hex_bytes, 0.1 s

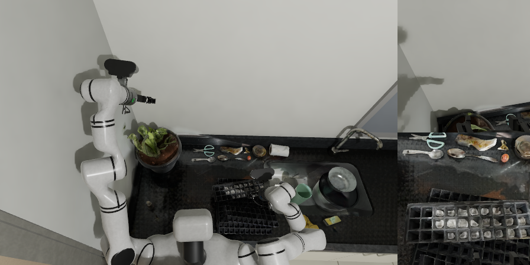R 271 1104 383, -8 95 31, 98 3 17, 47. L -210 691 618, 11 79 61, 98 0 -19, 62. Camera 1283, 0 83 56, 100 0 0

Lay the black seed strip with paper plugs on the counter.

84081387C80080080043D800800800800800800000
